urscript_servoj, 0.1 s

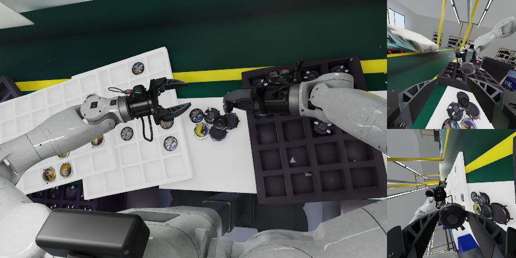R joints -3 -24 -43 -97 134 35 42, 330 -96 144, 6 97 -23, -8 -22 -97, 53. L joints 33 -25 9 -102 -73 -20 -32, 360 37 145, 24 -96 -15, -93 -27 25, 75. Camera 143 -197 865, 15 27 -95, 4 -96 -27
servoj([-0.0505, -0.4259, -0.7524, -1.6937, 2.3369, 0.6172, 0.7302]) # right
rq_move(104) # right
servoj([0.5839, -0.4407, 0.1528, -1.7861, -1.2726, -0.3447, -0.5652]) # left
rq_move(42) # left

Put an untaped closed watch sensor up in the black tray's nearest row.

servoj([0.1192, -0.1345, -0.8074, -1.8676, 2.3624, 0.7415, 0.3891]) # right
rq_move(154) # right
servoj([0.6266, -0.3256, 0.1226, -2.0502, -1.3835, -0.1316, -0.2283]) # left
rq_move(39) # left
